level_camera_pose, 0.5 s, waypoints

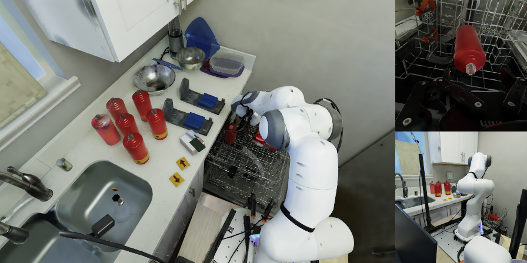R 257 989 730, -26 94 21, -31 13 -94, 88. Camera 878, 0 83 56, 100 0 0
R564747433474594521469513406088

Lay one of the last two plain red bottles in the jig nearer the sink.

R561766436426560531471513405088
